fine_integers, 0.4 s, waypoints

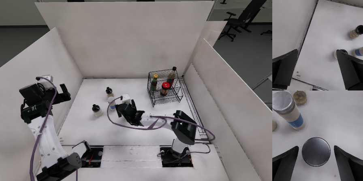R 281 47 141, 83 29 -48, 34 -94 1, 83. L 258 426 338, 86 24 -46, 27 -96 0, 92. Camera -126 -36 850, 63 0 -77, -1 -100 -1
28088,4721,14101,-25292,-4531,-14987,8338,25822,42640,33817,-25424,-3460,-15474,9180

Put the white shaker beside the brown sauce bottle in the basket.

28242,4766,14209,-25304,-4468,-14996,8086,25841,42614,33799,-25440,-3436,-15482,9180
